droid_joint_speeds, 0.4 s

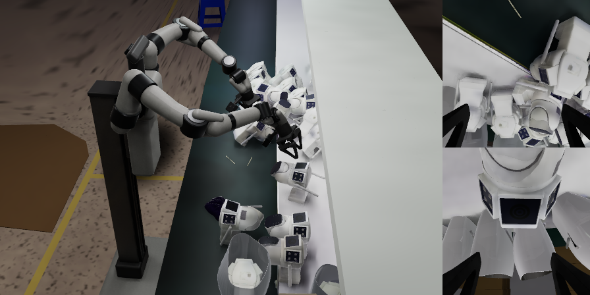R joints -67 21 -60 -77 -61 -21 -67, 612 -41 255, 56 -15 -82, 26 97 0, 67. L joints -82 68 -82 -116 -29 -3 -69, 420 233 266, 26 23 -94, -65 76 1, 89. Camera 477 -1533 1278, -9 82 -56, 99 11 0

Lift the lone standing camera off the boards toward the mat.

[0.01, -0.02, 0.00, 0.01, -0.03, 0.03, -0.01, 0.25, 0.00, 0.00, 0.00, 0.00, 0.00, 0.00, 0.00, 0.00]
